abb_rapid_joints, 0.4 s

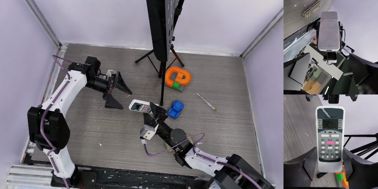R joints 46 92 26 66 -3 -51, 309 -8 159, 65 76 0, 48 -41 77, 54. L joints -8 116 97 -71 65 -33, 332 93 203, -13 -90 -41, 49 -42 76, 87. Camera 61 6 892, 40 2 -92, 7 -100 1
T_ROB_R: MoveAbsJ [46.1,91.6,25.5,66.1,-3.0,-50.9], vmax, fine, tool0;
T_ROB_R: g_MoveTo 54.1;
T_ROB_L: MoveAbsJ [-8.0,116.1,96.8,-70.8,65.5,-32.7], vmax, fine, tool0;
T_ROB_L: g_MoveTo 87.2;

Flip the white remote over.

T_ROB_R: MoveAbsJ [46.1,91.6,25.5,66.0,-3.0,-50.9], vmax, fine, tool0;
T_ROB_R: g_MoveTo 13.5;
T_ROB_L: MoveAbsJ [-11.2,114.3,91.2,-59.9,64.9,-40.1], vmax, fine, tool0;
